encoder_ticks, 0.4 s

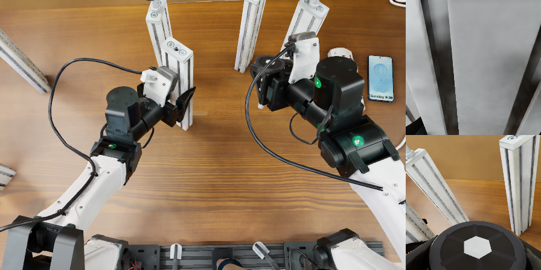R joints 20 68 61 -18 -10 14, 360 -90 314, 78 47 -42, 38 -88 -29, 57. L joints -13 81 36 24 23 5, 385 87 200, 75 -59 -31, -61 -79 5, 61. Camera 28 32 911, 31 1 -95, -2 -100 -2
2270,2823,2739,1845,1932,2209,57,1896,2964,2459,2325,2315,2108,61

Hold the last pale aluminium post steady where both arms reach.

2137,2911,2855,1996,1515,2046,44,1781,3023,2460,2471,2187,2073,44
